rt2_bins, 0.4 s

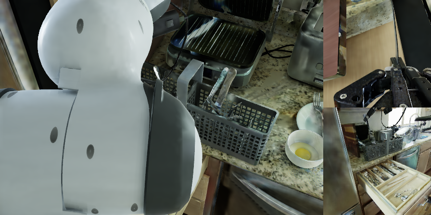R 667 213 343, 40 59 -70, -76 64 11, 4. Camera -69 -119 871, 65 18 -74, 26 -97 0

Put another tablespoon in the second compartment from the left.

0 66 152 115 144 151 220 255
